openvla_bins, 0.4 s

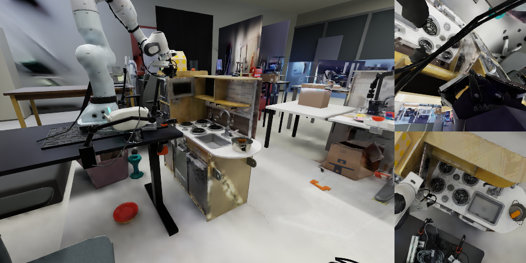R -199 -417 1378, 18 69 70, -91 -16 39, 1. Camera 480, 0 -94 -34

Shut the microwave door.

193 139 97 139 169 135 0
